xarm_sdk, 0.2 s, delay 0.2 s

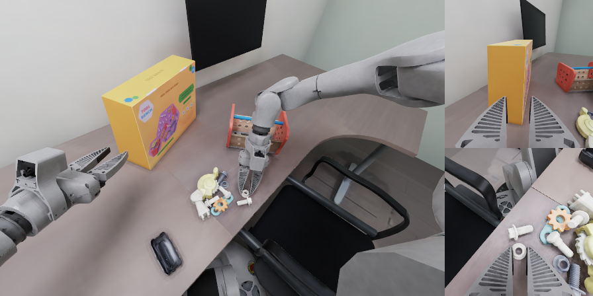R 355 -195 19, -36 12 -93, 32 95 0, 27. L 417 211 216, 87 -34 -35, -37 -93 0, 46. Base. Head -12 48. Camera 48 11 625, 65 -19 -74, -19 -98 9
right.set_servo_cartesian([355.3, -194.6, 19.2, 179.8, -22.1, 161.4])
right.set_gripper_position(191)
left.set_servo_cartesian([417.3, 211.4, 215.6, -179.7, -69.6, -21.8])
left.set_gripper_position(327)
base.move(0.0, 0.0, 0.0)
head.move(-11.7, 48.3)

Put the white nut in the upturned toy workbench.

right.set_servo_cartesian([355.2, -195.8, 19.4, 179.8, -22.1, 161.4])
right.set_gripper_position(80)
left.set_servo_cartesian([417.5, 211.2, 215.5, -179.4, -69.6, -22.1])
left.set_gripper_position(341)
base.move(-0.1, 0.0, 0.0)
head.move(-11.6, 48.2)
